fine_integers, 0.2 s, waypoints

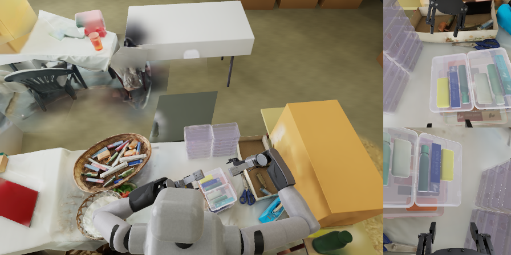R 428 -232 191, 15 53 -84, 83 39 40, 56. L 330 -24 189, 40 -49 -77, -89 -42 -19, 57. Camera -128 -35 1419, 56 3 -83, 3 -100 -1
42779,-23233,19079,-14375,-25045,-8389,5638,32975,-2444,18926,23070,-15689,9599,5658

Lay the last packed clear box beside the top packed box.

42981,-23215,19600,-14222,-25040,-8582,6993,33285,-2231,19441,23095,-15751,9687,7017
